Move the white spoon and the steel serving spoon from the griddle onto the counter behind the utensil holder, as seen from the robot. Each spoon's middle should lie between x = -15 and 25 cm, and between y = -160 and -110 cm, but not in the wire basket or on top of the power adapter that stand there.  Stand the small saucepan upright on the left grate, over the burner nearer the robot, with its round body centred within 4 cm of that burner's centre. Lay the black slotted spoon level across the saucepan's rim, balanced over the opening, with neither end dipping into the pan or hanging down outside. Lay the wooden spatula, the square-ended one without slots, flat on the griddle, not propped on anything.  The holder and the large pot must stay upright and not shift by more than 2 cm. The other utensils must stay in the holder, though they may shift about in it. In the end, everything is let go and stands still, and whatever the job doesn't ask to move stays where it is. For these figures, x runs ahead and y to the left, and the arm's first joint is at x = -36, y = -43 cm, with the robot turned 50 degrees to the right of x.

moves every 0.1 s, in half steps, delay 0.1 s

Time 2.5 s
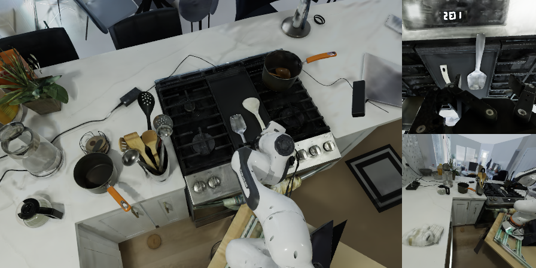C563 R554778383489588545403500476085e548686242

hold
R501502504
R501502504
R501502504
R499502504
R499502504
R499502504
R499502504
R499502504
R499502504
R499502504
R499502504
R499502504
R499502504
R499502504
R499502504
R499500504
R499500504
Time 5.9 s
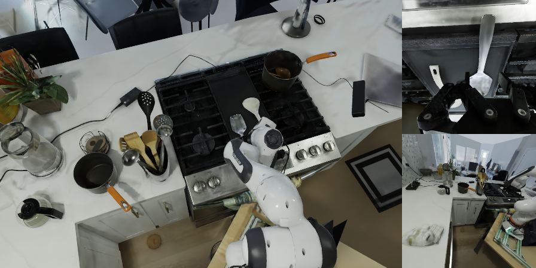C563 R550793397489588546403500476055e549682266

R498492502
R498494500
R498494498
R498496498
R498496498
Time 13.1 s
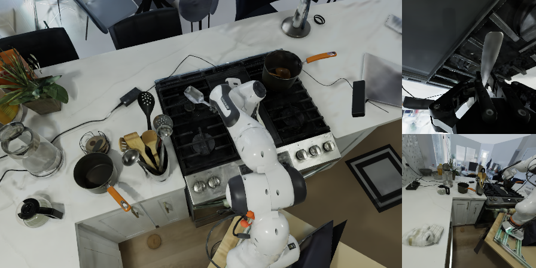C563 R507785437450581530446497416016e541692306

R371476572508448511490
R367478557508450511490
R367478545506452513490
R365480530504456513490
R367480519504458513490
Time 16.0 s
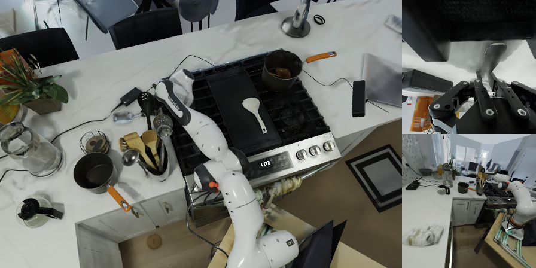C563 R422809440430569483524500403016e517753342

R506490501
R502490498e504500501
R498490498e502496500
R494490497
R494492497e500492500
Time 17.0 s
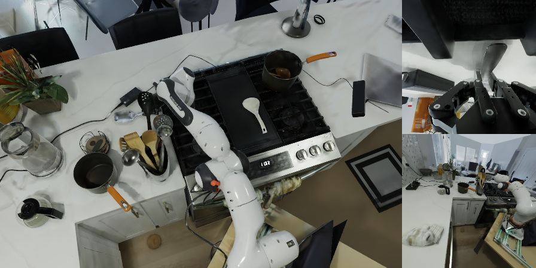C563 R423808441431570482524499403016e518755343

Re498486498
Re498486498
Re498486498
Re498486498
Re498486498
Re498486498
Re498486498
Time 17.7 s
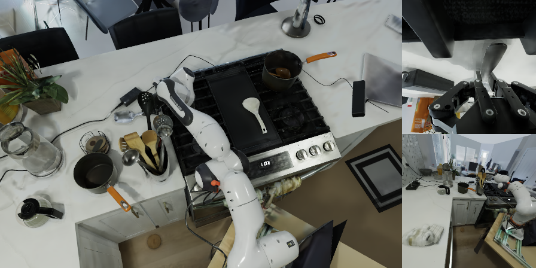C563 R423808441431570482524499403016e518755343

R498500502500500500529e498512500
R499498504498500500529e496542501
R497494504500500502529
R496494501500498502518
R500472500500496502507
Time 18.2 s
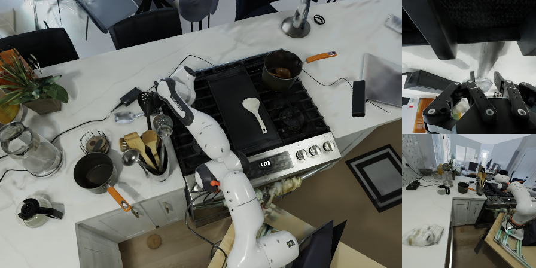C563 R425807442431570482523498403041e518757343

R508450499
R532426501500500502500
R538432500
R563418500498502500500e546360491
R595420491497510495500e563298472
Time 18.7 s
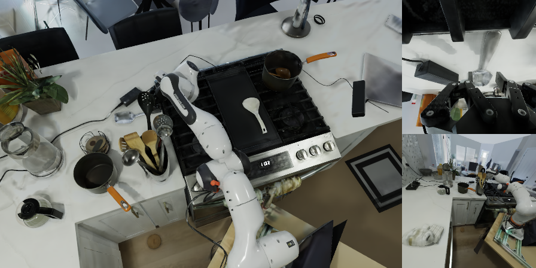C563 R428799444431570484522500403045e520755343

R627420480498514489500
R652434464499518484500
R668448453499520480500
R675462448497524479500
R681470449497526479500
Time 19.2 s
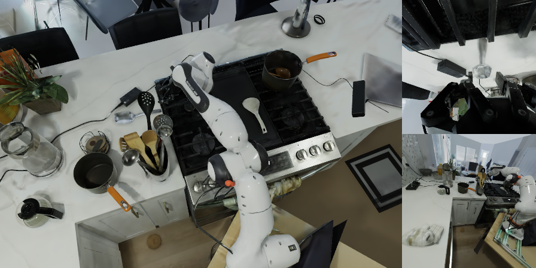C563 R449785448432573493509499400045e531727338

R682476453499530482500
R682476455499534482500
R680478455498538486510
R678478452498542488510
R677482448498546489510
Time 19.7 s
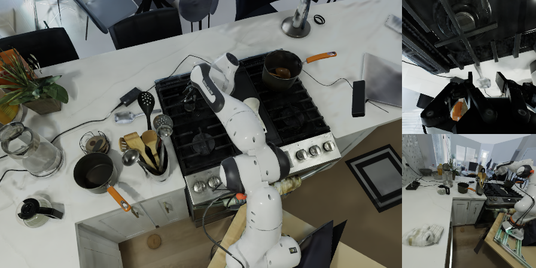C563 R479780444441580505490499400050e540706325

R675484444496550489500
R674488440495552493500
R673492437495554493500
R671498435497558495500
R669502433497560495500
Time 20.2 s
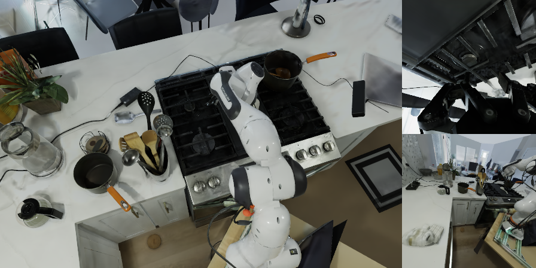C563 R509779439450585519462498408055e545694310

R668506430496560497500
R666506428496560497500
R666504430496560497500
R666502430496560497500
R666502430496558497500
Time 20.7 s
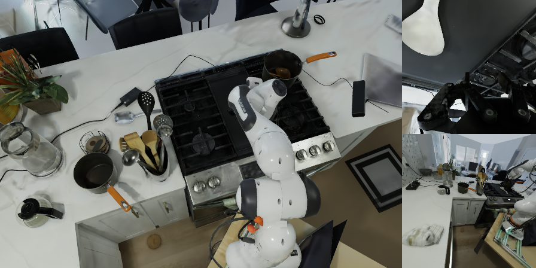C563 R538782431463587533431499427055e549687298

R666502430496558497500
R653502434498554500500
R638500440498550500500
R608498447498542500500
R586496455500534500500
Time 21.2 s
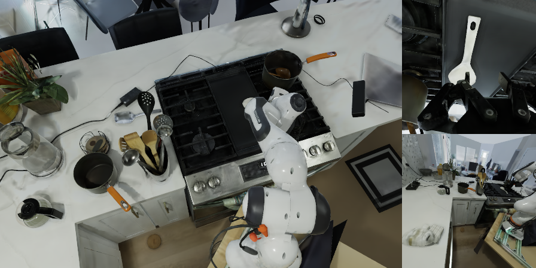C563 R564784423478588541412500453055e552685290

R555492464500522502500
R535492471500514502500
R524490476500510502500
R522490479502508502500
R522490479502506502500
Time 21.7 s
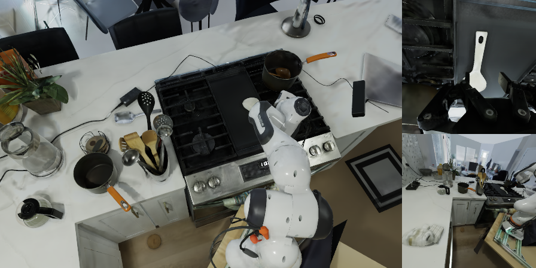C563 R571785421482589542408500461055e553684288

R520490479502506502500
R517490481502506502500
R510490486
R501494492
R498498498
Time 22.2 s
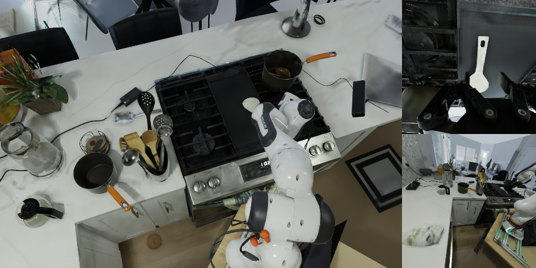C563 R574783418483588543407500464055e553683285

R496502501
R497504506
R497502506
R497502506
R497502506
R497502506
R499502506
R499502506
R501502504
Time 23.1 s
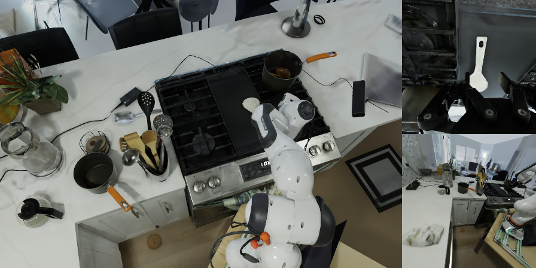C563 R573783418483588544407499464055e553683285

R501502504
R501502504
R501502504
R501502504
R501502504
R501502504
R498522512508500503500
R495540517515500507500
R492566521521498508500
R493586517523498506500
R496584510518498503500
R497572504510496500500
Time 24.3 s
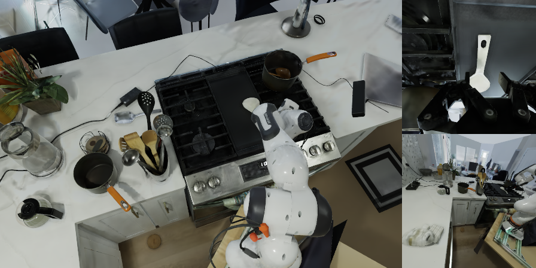C563 R572791421478582554406497466055e553685290

R498548502505496497500
R498530502505496497500
R497514504504496499500
R497508504504496499500
R499504504
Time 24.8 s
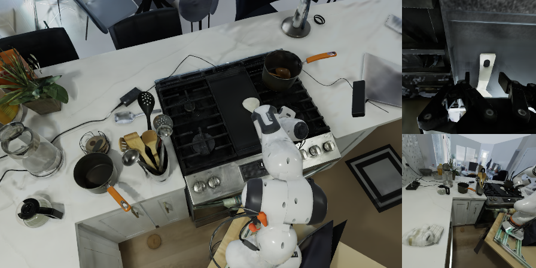C563 R572801421478581555406498466055e552687296

R499500506504496499500
R499498506504496499500
R499496506505496497500
R499496506505496497460
R499496506504496499460
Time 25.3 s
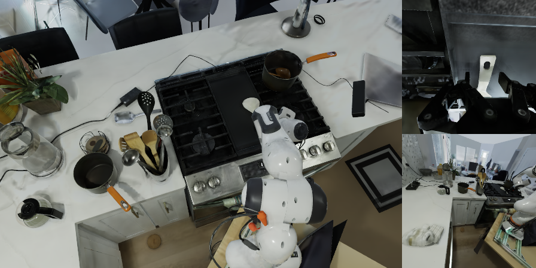C563 R572802421478581555406498465054e552687297

R499498504502498498460
R502500502502498498462
R502500502500500500476
R502500500500500500481
R502500500500500500481
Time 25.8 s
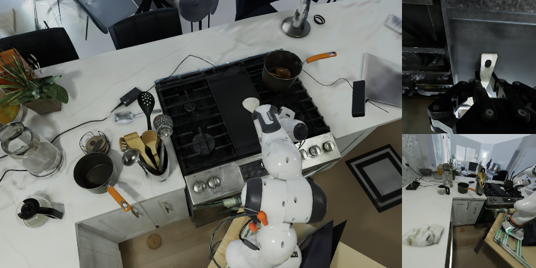C563 R571801422478580556407500464020e552687297

R502500500500500500481
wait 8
R498474502
R497448506
R482408511500494500490
R467374513498490502490
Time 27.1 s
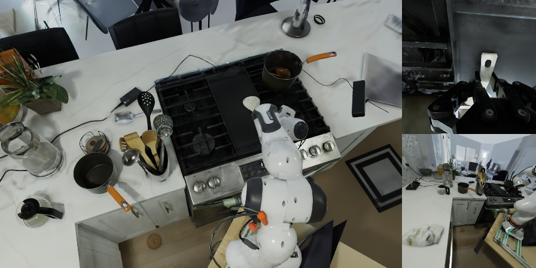C563 R572799424479580556407501464020e552687296

R432382509499474504490
R406404505499462506490
R389444498499454506490
R382472501498448502490
R380488502498446500490
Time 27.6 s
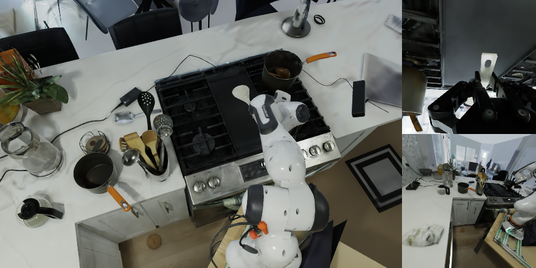C563 R558783429466578552415499447020e552685292

R381494509498444498490
R386500516496444497490
R389504520496444497490
R391504523497444495490
R391504523497444495490
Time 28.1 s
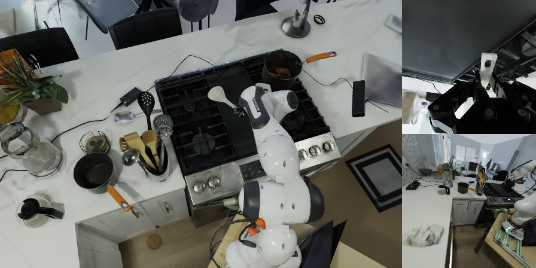C563 R535780431449577538439499421020e550687297

R387506520497444495490
R386506518499444496490
R380508513499444496490
R379510506497444493490
R372514501497444493490
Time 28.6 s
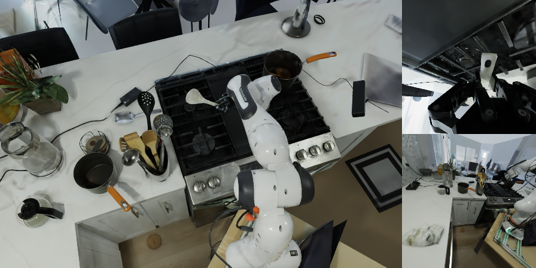C563 R512780434438576519470500405020e547692308

R367516496497444493490
R362520489497444493490
R361524485497446493490
R362526479497448493490
R362528475499450492490
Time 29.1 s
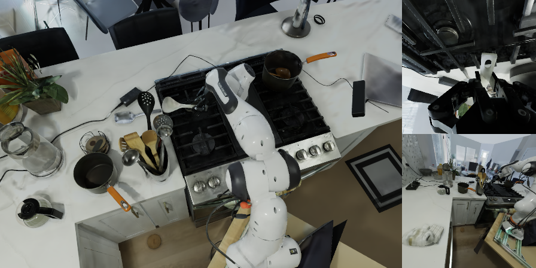C563 R484782432434575497504500400020e542700319

R363530471499450492490
R363530469499452492490
R365536470499452492490
R367542472499454492490
R388566477500462490490
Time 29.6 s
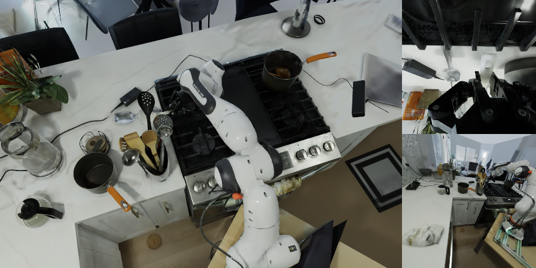C563 R456786426436574478533501406020e534711328

R410590483500470490490
R445596489500480490490
R471592491500486490490
R490570496502492490490
R498550498502496490490
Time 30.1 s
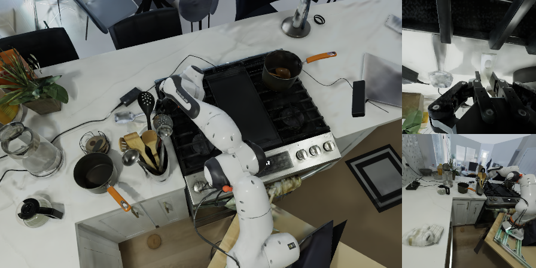C563 R441801423440574469547500411020e526724336

R500532498504496490490
R499524494504496490490
R497516493502496490490
R497512491502496490490
R499510494502498488490
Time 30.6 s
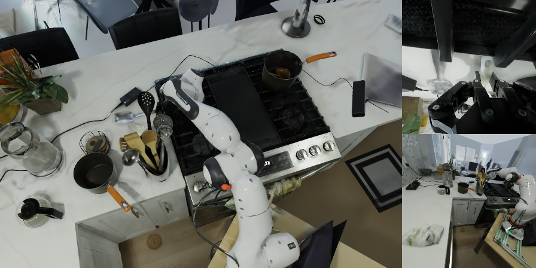C563 R440806424440573469547501412020e526727337

R499510494502498488490
R501510494502498488490
R501510492502498488490
R499508494502498490490
R499504496499500492490
hold
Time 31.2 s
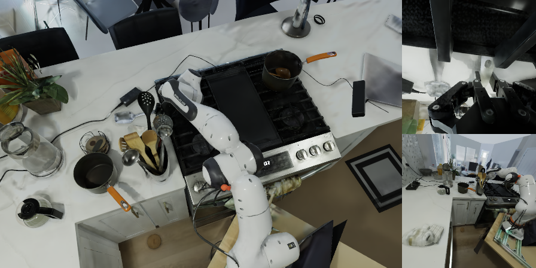C563 R440807423443576468549500413020e525727337

R504500501
R506502501
R506502501
hold
hold
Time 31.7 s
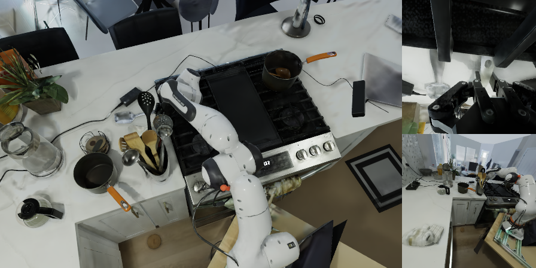C563 R440807423444577469548499412020e525727337

R499498496
R499498496
hold
hold
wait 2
R499500504500500500525
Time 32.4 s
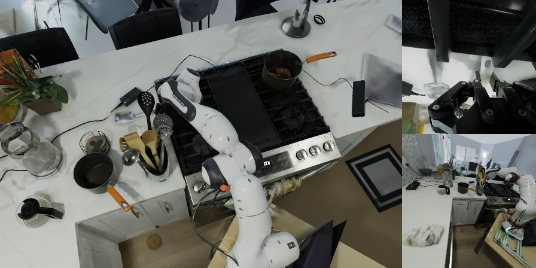C563 R440807423444577468548499412020e525727337

R501500506500500500525
R501498506500500500525
R501496504500500500516
R515472507
R529448509
